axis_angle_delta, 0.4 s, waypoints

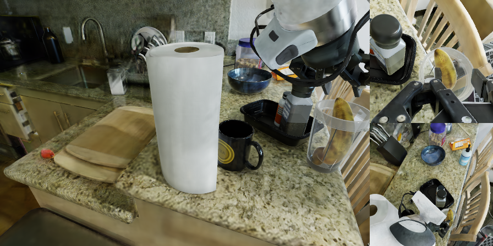R 395 98 207, -14 -69 -71, -97 -4 23, 45. Camera 270 566 373, 68 -51 -53, -60 -80 -2

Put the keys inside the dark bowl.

position: 7.2 1.9 -1.7; rotation: 0.54 -0.60 -0.59 30.7; gripper: 4.5
